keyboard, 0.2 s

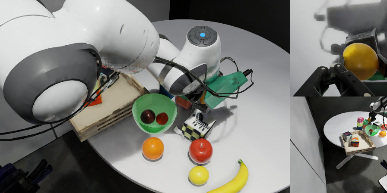R 207 661 629, 21 93 31, -79 35 -50, 56. Camera 746, 0 73 69, 100 0 0

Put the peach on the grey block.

> f1 z20
